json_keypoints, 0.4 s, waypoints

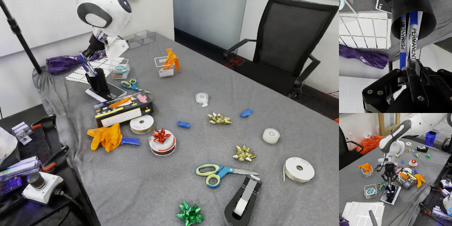R 437 210 190, -43 58 -69, -81 -58 2, 10. Camera 269 -722 611, 40 62 -67, 81 -58 -6
{"arm": {"points": [489.3, 140.3, 272.6, 449.7, 218.5, 189.2, 425.0, 200.8, 189.9]}}

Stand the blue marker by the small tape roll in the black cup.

{"arm": {"points": [495.6, 140.2, 261.3, 463.3, 222.0, 176.0, 423.9, 191.7, 176.3]}}
